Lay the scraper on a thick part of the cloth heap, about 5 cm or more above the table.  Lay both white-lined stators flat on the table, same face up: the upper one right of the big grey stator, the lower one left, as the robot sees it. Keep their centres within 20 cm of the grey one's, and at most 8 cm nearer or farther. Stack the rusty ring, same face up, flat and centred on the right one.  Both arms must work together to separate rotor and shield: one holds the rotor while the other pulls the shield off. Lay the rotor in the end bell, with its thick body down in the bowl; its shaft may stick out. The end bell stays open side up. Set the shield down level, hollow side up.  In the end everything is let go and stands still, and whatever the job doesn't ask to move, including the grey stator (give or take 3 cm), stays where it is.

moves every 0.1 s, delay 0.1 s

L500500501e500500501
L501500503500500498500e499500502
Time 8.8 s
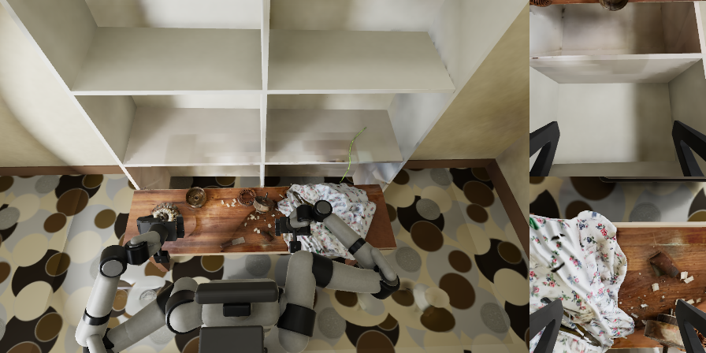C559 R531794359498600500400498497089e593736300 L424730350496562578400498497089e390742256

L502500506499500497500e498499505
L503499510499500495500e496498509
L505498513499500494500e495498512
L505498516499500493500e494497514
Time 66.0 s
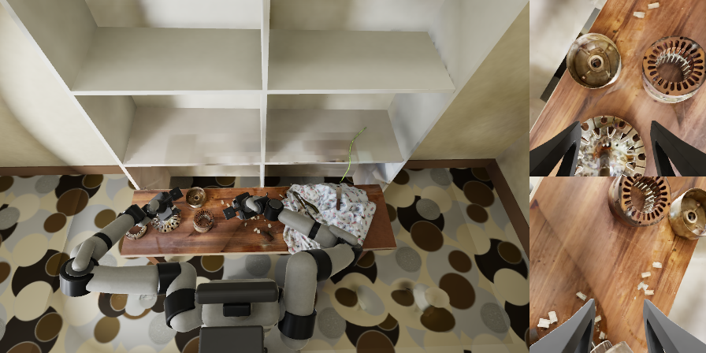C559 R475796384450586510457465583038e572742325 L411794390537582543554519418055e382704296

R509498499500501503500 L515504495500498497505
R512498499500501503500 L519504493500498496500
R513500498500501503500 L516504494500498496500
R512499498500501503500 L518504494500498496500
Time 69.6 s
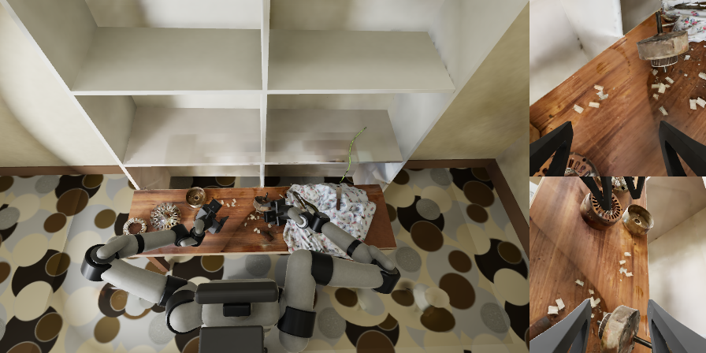C559 R501787380418551525492445583045e592730303 L460797384549556567576510436068e387717308

R512501497500502504500 L515506495500498497500e500521497
R512500498500502504500 L513507496499500496500e502514501
R509501499 L506508495498500497500
R506502500 L501506498
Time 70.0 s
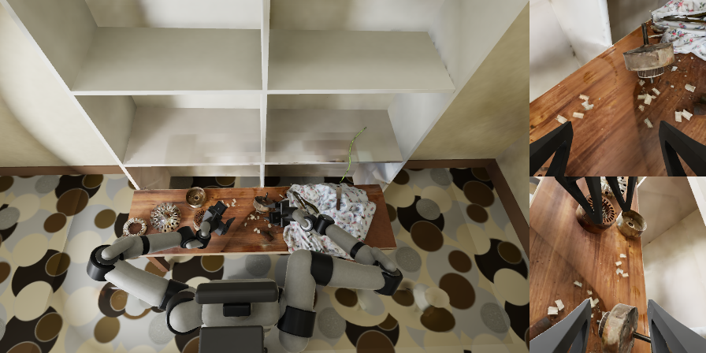C559 R504786379415546527497444583045e593729301 L466797383551553567577507436068e388722310

R503501500 L500504499
R503501500 L499504498
R503501500 L498504498
R503501500 L499504498
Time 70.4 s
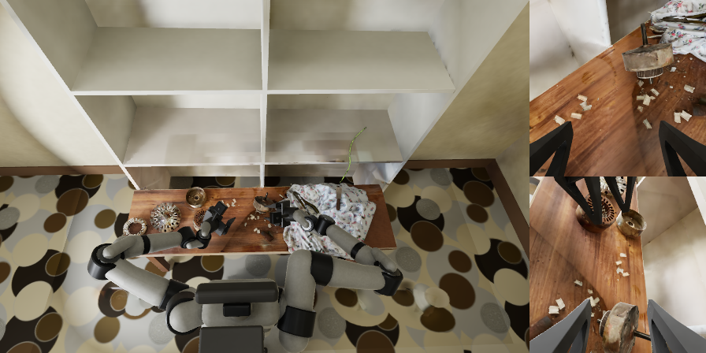C559 R505786379415546527497444583045e593729301 L466798383552553567577506436068e388722310

R503501500 L500502498
R502501500
hold
hold
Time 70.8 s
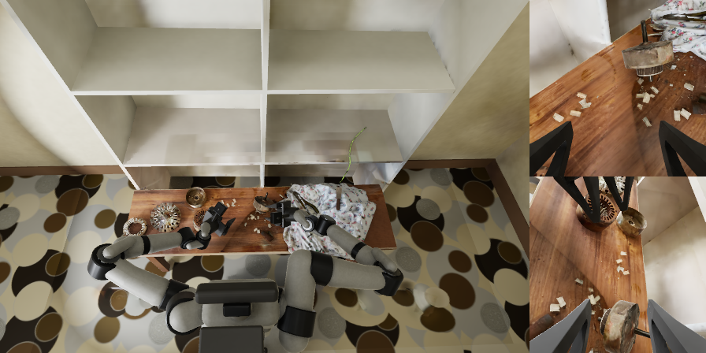C559 R505786379415546528497445583045e593729301 L466799383552553567577506436068e388722310

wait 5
L499499501e499500498
L494497502501502500500e496501493
L489494503503504500500e491501485
L481491504505505501500e487503477
L478487504506507501500e485504470
L475487502506508501500e485508464
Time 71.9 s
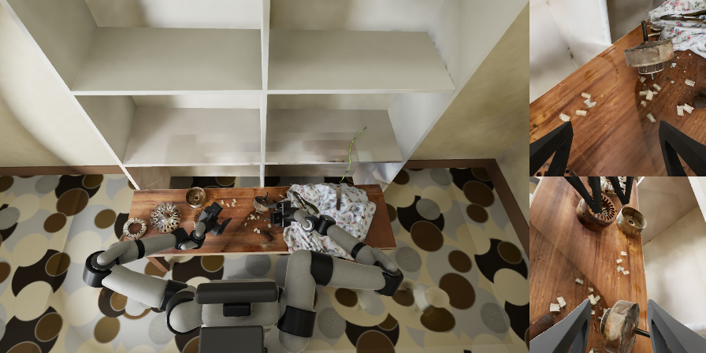C559 R505786379415546528497445583045e593729301 L461797383556551566573507432068e385723303

L476488499507509501500e486513460
L479489496507510502500e489519458
L483492492505511502500e493525458
L488494491505511501500e498530460
